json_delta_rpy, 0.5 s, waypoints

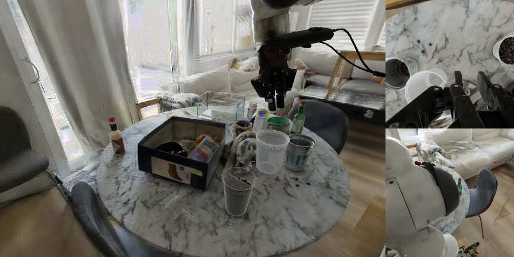R 395 6 305, -22 -5 -97, 24 96 -10, 26. Camera 120 511 510, 71 -54 -46, -62 -78 -3

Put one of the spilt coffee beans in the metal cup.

{"arm": {"position": {"x": -59.2, "y": -89.1, "z": -196.5}, "rotation": {"roll": 2.5, "pitch": -11.5, "yaw": -1.6}, "grip": 0.25}}
